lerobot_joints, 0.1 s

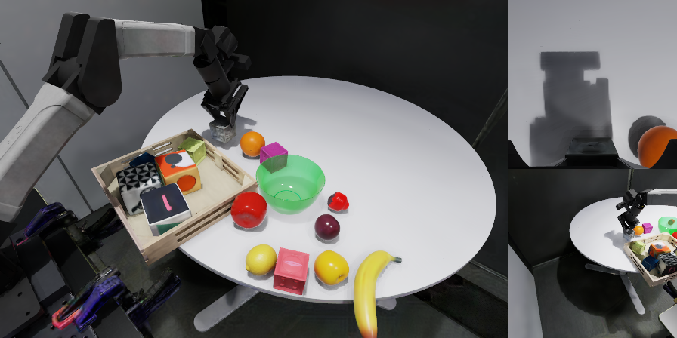R joints 10 151 137 -49 1 0, 566 99 77, 45 7 -89, 17 -99 1, 50. Camera 126 -430 484, 55 52 -65, 68 -73 0
{"j1.pos": 10.1, "j2.pos": 150.9, "j3.pos": 137.2, "j4.pos": -49.3, "j5.pos": 0.6, "j6.pos": 0.1, "grip.pos": 67}

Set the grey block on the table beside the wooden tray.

{"j1.pos": 10.4, "j2.pos": 153.1, "j3.pos": 136.6, "j4.pos": -47.3, "j5.pos": -0.2, "j6.pos": -0.2, "grip.pos": 58}
